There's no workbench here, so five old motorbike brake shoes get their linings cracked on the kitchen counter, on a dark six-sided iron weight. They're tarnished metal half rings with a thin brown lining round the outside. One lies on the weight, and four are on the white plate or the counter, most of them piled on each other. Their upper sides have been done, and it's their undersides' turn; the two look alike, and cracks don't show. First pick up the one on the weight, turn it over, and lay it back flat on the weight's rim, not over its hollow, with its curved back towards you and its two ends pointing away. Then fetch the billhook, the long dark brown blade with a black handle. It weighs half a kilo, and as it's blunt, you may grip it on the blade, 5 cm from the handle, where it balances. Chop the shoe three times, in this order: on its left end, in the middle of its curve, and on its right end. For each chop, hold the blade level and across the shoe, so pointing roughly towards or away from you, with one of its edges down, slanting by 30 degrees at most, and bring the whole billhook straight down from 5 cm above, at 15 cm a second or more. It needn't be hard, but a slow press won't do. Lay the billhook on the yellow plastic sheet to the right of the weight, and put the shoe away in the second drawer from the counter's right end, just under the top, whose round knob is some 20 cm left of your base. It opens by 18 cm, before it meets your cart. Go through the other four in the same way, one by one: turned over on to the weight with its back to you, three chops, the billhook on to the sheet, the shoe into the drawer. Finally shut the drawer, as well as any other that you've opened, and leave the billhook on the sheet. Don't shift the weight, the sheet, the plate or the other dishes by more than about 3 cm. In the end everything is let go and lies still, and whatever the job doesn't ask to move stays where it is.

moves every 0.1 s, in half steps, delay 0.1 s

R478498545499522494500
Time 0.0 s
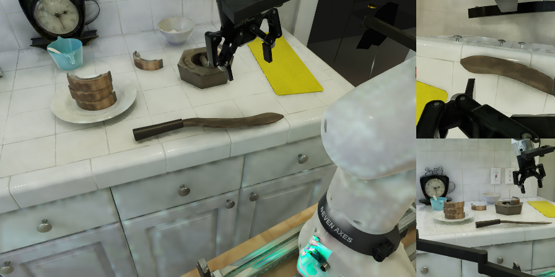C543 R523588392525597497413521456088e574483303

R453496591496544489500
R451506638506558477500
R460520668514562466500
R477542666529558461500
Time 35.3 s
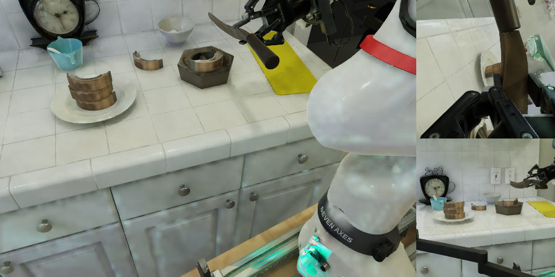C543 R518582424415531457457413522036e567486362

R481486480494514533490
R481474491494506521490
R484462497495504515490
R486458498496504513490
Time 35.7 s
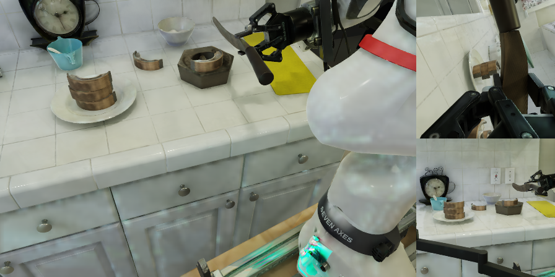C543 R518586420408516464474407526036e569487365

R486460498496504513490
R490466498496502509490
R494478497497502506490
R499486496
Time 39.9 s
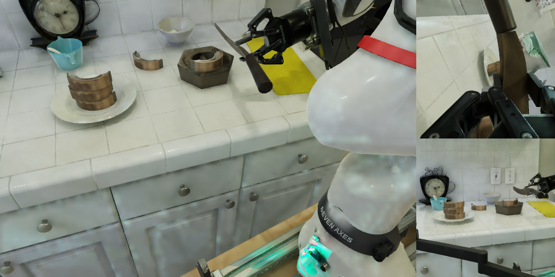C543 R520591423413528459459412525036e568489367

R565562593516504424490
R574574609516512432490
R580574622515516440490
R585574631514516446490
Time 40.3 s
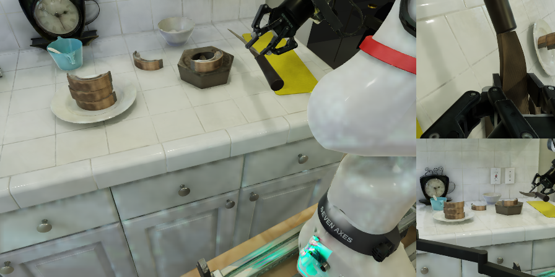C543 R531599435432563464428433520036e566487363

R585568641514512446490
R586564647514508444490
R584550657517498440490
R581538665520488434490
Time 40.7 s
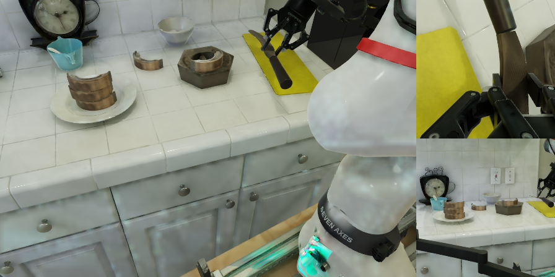C543 R545609454451583473413455521036e565490370

R565546650518484442490
R550558633519482451490
R529564588512486468490
R517562554507490481490
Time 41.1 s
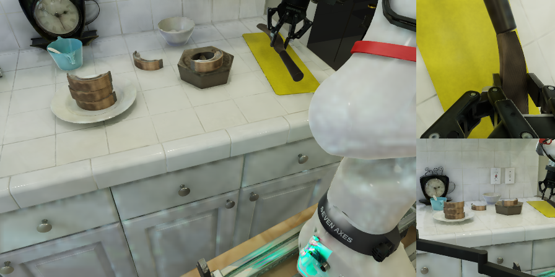C543 R555615473477595478403479512036e562497379

R509550530504494489490
R506534521503496492490
R505516517505496495490
R503506517505496495490
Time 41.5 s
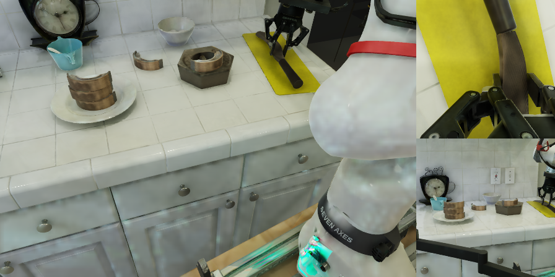C543 R556623476481596478402483510036e560502385

R501500516505496495490
R502500514505496495490
R502500513505496495490
R502502513505496495490
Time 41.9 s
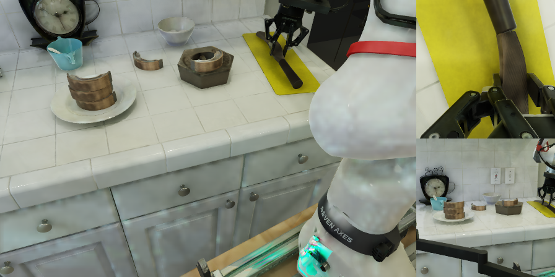C543 R556623476482596478402483510036e560502385

R500502510505496497490
R499502508
R501502504
hold
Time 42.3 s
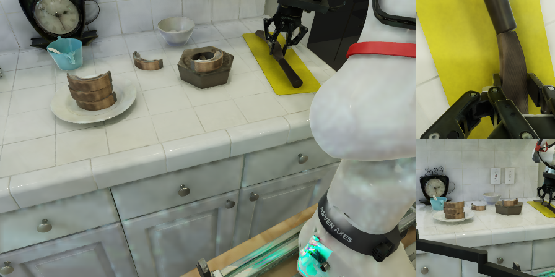C543 R556623478484596479401485509036e559502385

hold
hold
hold
hold
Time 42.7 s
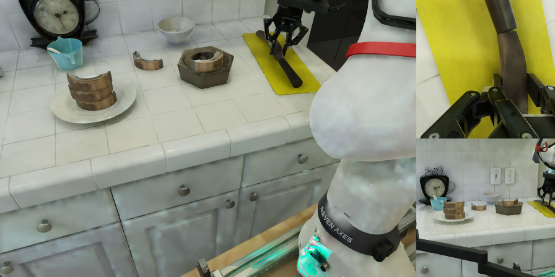C543 R556623478484597480401485508036e559502385

hold
R500502500500500500525
R500504500500500500525
R500502500500500500525
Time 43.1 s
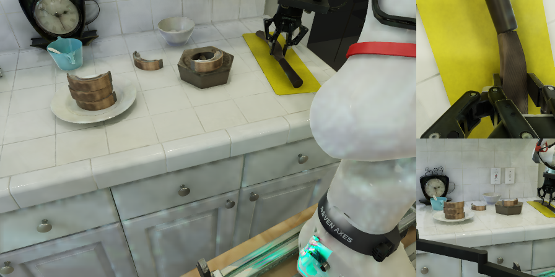C543 R556623478484597480401485508039e559502385

R499504496498500500517
R499472482500502498508
R499438469501502496500
R498424418513504486500
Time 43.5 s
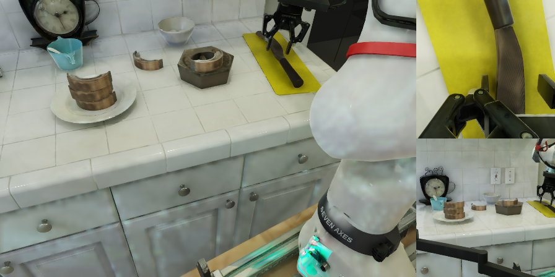C543 R556621480484597482401485507060e559501383

R495422365520508477500
R490434315530510471500
R484448282534512469500
R479462261532508467500
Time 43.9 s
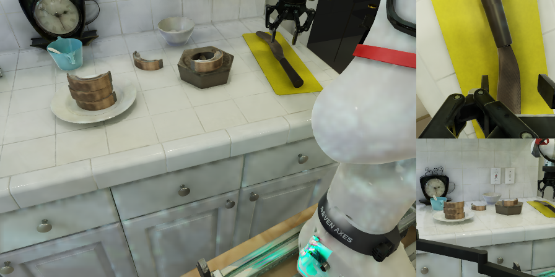C543 R558610471498600493400498507060e559490368

R480480245526506466500
R476500246512496457500
R469506263499488449500
R468510281488484441500
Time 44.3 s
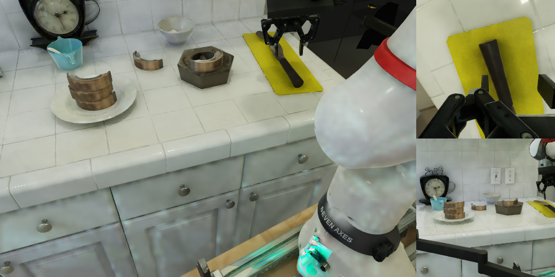C543 R555606441520598503402520506060e564480340

R471510294480482431500
R475514307476480429500
R478516315476476427500
R467528330479470433500
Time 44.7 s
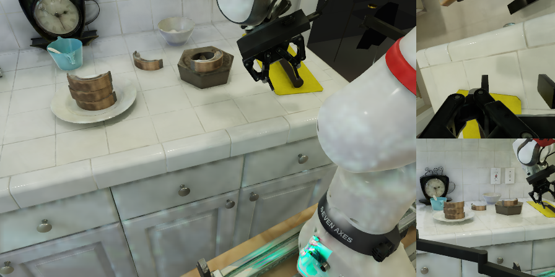C543 R548608411551586497414550490060e562479329

R457540340481464438500
R443556354481458446500
R431568362482454452500
R424576367481454458500
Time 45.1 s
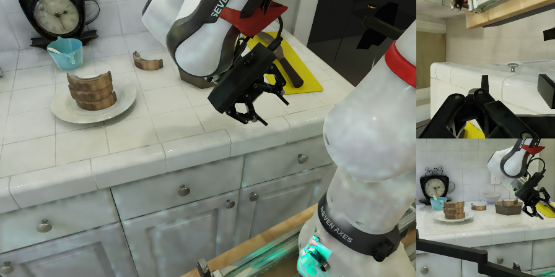C543 R540613388574568504437570468060e554480333

R415576369481454458500
R402584389497458473500
R389592405513460486500
R377602436535466508500
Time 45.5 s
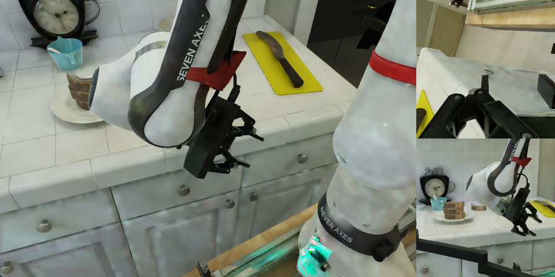C543 R526624369580557521459576449060e537485342

R372608457550470525500
R365612470558472539500
R364616474561472547500
R373620486560474549500
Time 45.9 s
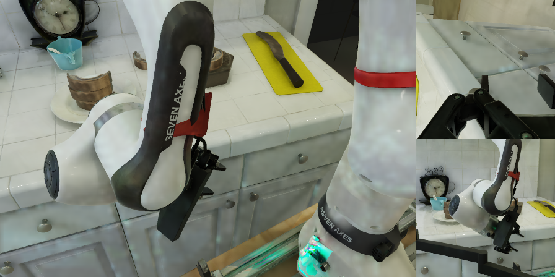C543 R505638363565558549458582461060e519495346

R381624497560476549500
R422610525544484536500
R461592550530492524500
R497570573518500511500
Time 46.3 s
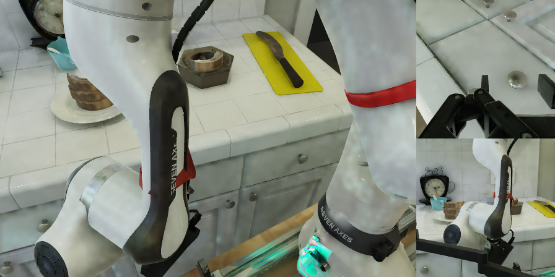C543 R488653363543554572443578475060e504508343

R514554584509502506500
R516536558
R514524527
R509514504
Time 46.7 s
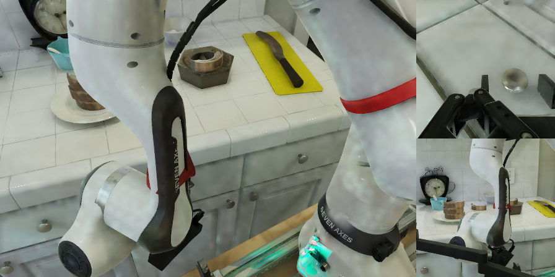C543 R488660374541550576442579479060e499515346

R505508493
R506508491
R508506491
R507504493
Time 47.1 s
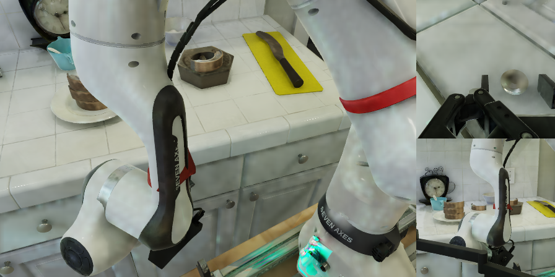C543 R489661376541551575441578480060e499515347

R507502495
R507500497
R506498499
R504498501
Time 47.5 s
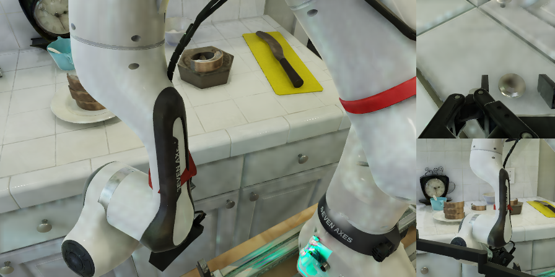C543 R489662375541552575440578480060e499516347

hold
hold
hold
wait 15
R500500500500500500460
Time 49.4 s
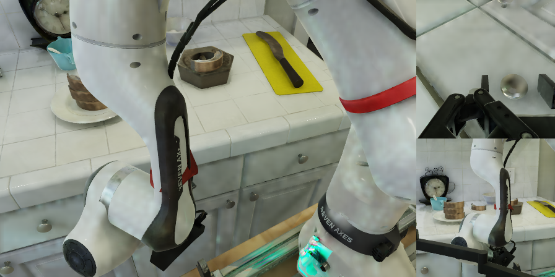C543 R490662375541552575440577479060e499515347

R500500500500500500460
R500500500500500500460
R500500500500500500460
R500500500500500500463
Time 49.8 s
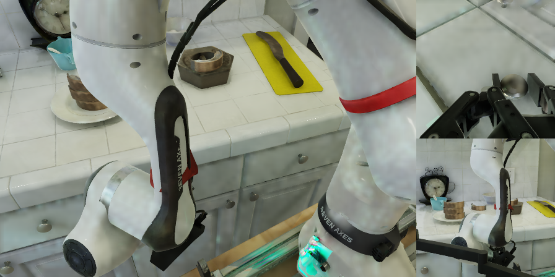C543 R489662375541552575440577479035e499515347

R500500500500500498468
R500500500500500498468
R500500500500500498468
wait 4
R507498485494508497490
R511498470491514494490
R523498437479528490490
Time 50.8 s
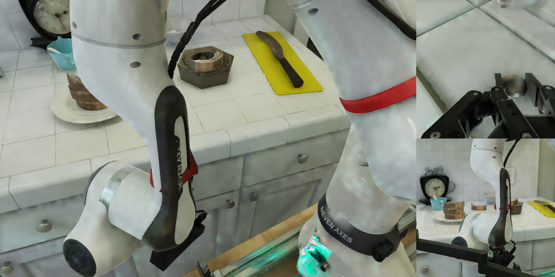C543 R490662374541552575440577479032e499515347

R534500411472538489490
R543500386468542488490
R547500372466544488490
R547500370473536491490
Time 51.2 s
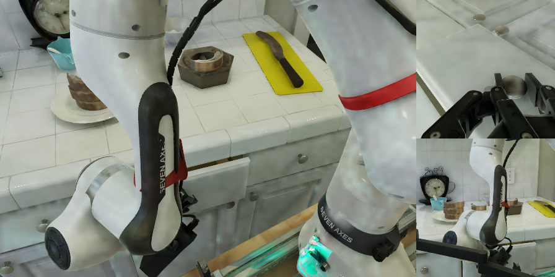C543 R493662364555558561441578480032e500515349

R547500372479528492490
R545500384487518496490
R542500390491514496490
R537500407494510497490
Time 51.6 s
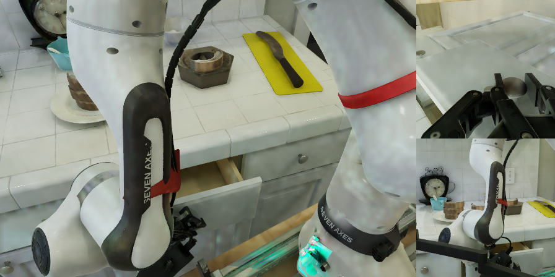C543 R499662348563561548441578479032e500514349

R532500422496510497490
R525500441498508498490
R520500455498508498490
R516500468500506498490
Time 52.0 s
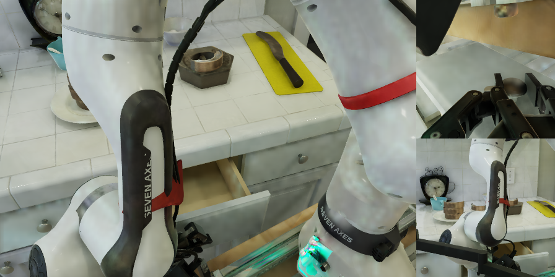C543 R501662340564562545441578478032e500514347

R515500474500506498490
R512500476500506498490
R512500476500506498490
R512500476500506498490
R512500476500506498490
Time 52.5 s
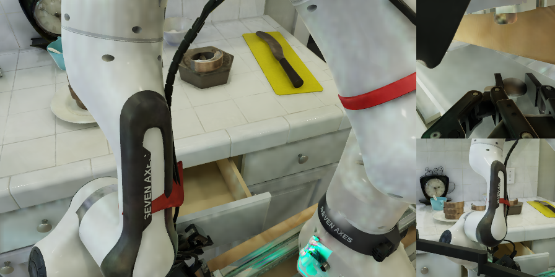C543 R502662338565562545441578478032e500514347

R512500480
R511500486
R507500493
R506500501
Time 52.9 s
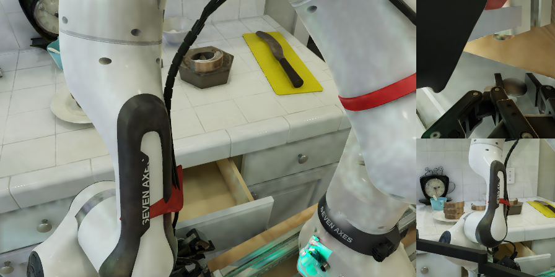C543 R503662335566562543441578478032e499514346

R503500505
R503500507
R503500507
R497506508502502500534
R492512509502502500534
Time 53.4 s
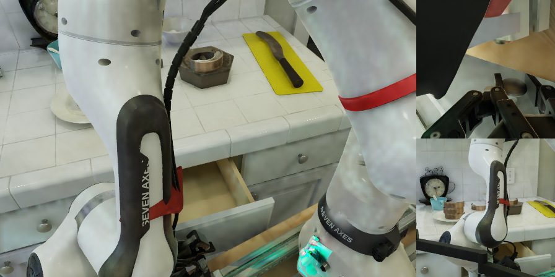C543 R503662335566562543441578478032e499514346

R492512509502502500534
R490510510502498500526
R473498505502498502517
R458484497499498506508
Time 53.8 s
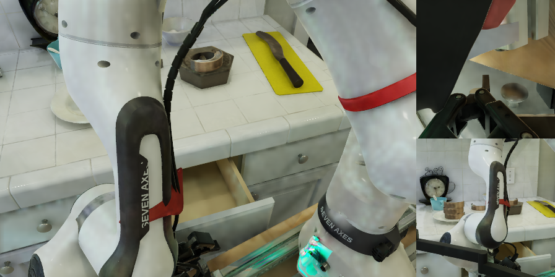C543 R504662334567561542441578480062e499515346

R448464493498496510500
R446444493498494512500
R462396506496498513489
R482354519492504513489
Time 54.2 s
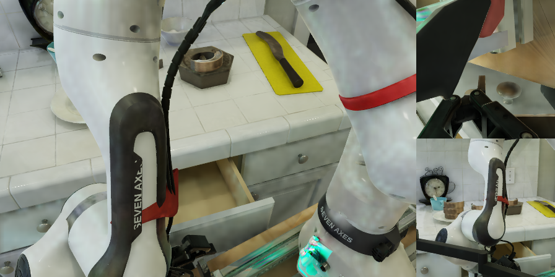C543 R501659330566564540438576481065e502511345

R507324540489512502491
R524310561491518496500
R532326597498526498500
R533348624506530503500
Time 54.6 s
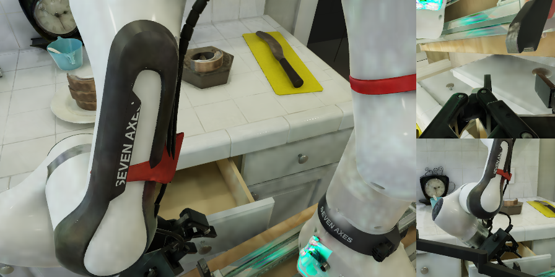C543 R502637330571564529437576485055e516496343

R534374650513534508500
R534390662518538513500
R531404670521538518500
R529410672521538520500
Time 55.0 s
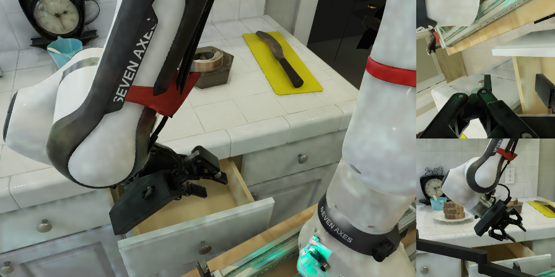C543 R507619349575564518434575505055e535485338

R524420675522534524500
R519426680521528528500
R514434685525522533500
R511440691526520537500
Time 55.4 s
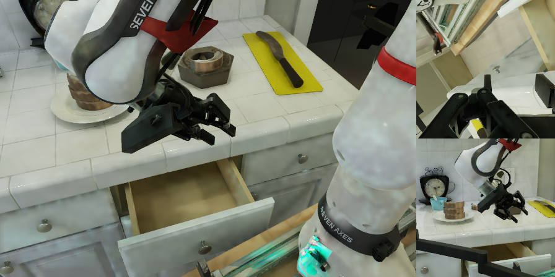C543 R511609372571570508431566529055e546481334

R508442694526518537500
R508442696526516537500
R499448699521510542500
R493452702516506548500
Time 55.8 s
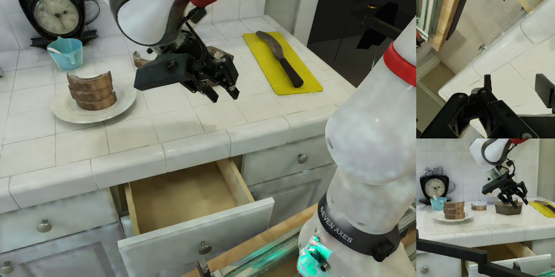C543 R513603396557582507426547548055e553479332

R487458703511498555500
R484464704508492560500
R481474698503490562500
R480482693503488562500
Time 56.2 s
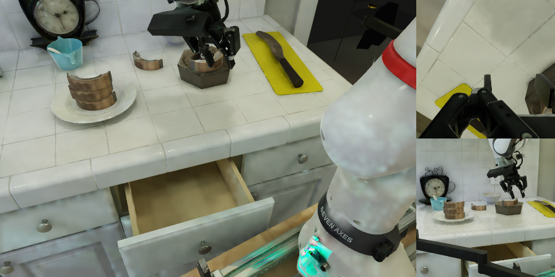C543 R510599423531595509418521553055e557479335

R483516651503488543500
R489550610504488525500
R492550570503488509500
R490534545502490502500
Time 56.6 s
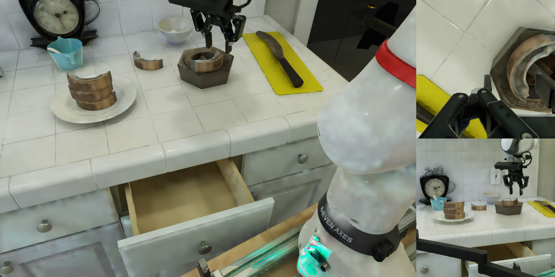C543 R509601440507599510415501553055e557480342

R495510538502490500500
R498494536504490501500
R500488535504490499500
R502488533504490499500
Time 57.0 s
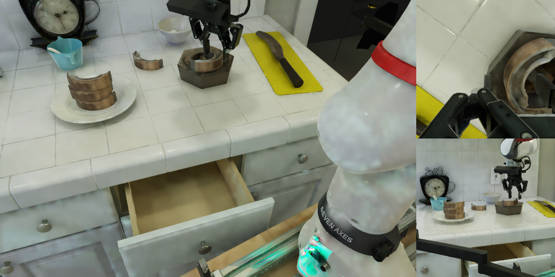C543 R508605441506599509415501553055e555481346

R505492529504492499500
R506498521502494498500
R508504514
R505504507
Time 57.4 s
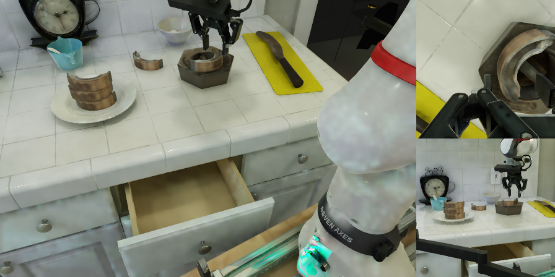C543 R507603445505599510413499550055e555481347

R504502503
hold
hold
hold
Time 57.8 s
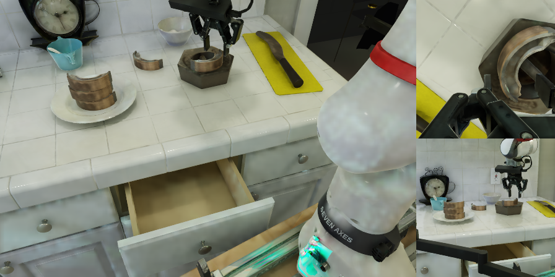C543 R508604446506599511413500549055e555482347

hold
hold
hold
hold
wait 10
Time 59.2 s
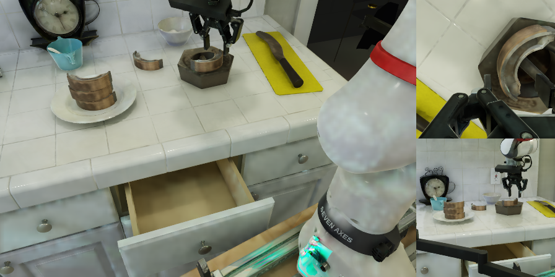C543 R508604446506599511413500549055e554482348

R501502496
R501532496496498499500
R501562494492496499500
R501562496492496499500
R498552502494496501500
R497534506
R499518508
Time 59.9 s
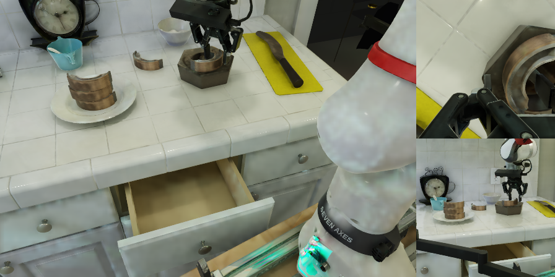C543 R508610444507599508413502549055e553482350

R499512508498498502460
R499510508498498502460
R499510508498498502460
R497508508498498502460
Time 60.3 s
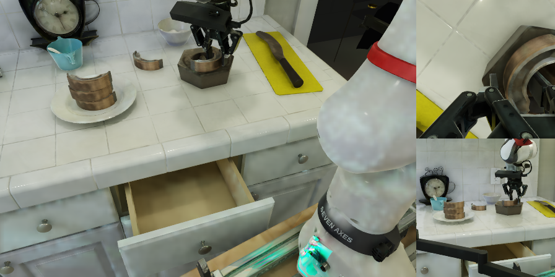C543 R508611444507599508413502549037e553483351

R497506506498498502468
R495504503498498500472
R496504501498500500472
R496504501498500500472
